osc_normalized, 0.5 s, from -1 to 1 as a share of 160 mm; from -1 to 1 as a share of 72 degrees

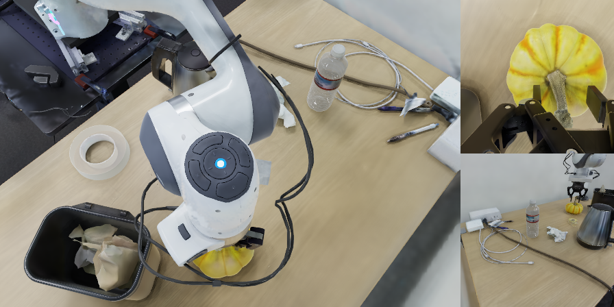R 716 -212 89, -2 1 -100, 86 50 -1, 52. Camera 825 -312 743, -30 34 -89, 75 66 0

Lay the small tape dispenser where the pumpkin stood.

[0.000, -0.005, 0.001, 0.000, -0.002, -0.003, -0.19]
